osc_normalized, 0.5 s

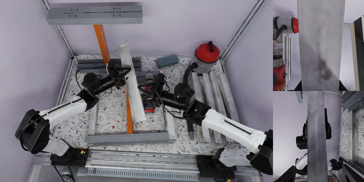R 242 13 338, 34 93 -15, 4 -17 -98, 82. L 351 78 333, 50 -86 12, -3 12 99, 33. Camera -99 15 955, 49 3 -87, 5 -100 -1

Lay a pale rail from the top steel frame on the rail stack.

[0.003, -0.001, -0.001, 0.000, 0.000, 0.000, -0.74, -0.002, -0.001, 0.000, 0.000, 0.000, 0.000, 0.78]
